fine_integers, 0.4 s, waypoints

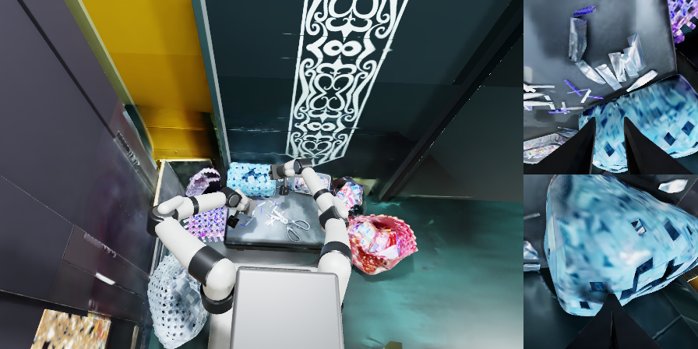R 576 28 113, 26 58 -77, -41 79 45, 0. L 416 125 100, 38 -7 -92, 45 88 12, 27. Camera -149 21 1340, 51 3 -86, 6 -100 0
57647,2789,11330,-4617,26027,7804,0,41596,12456,10042,6747,26575,316,2651

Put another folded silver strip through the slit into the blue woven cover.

57647,2789,11332,-4617,26027,7804,0,38002,12038,6212,10431,29310,53,3108
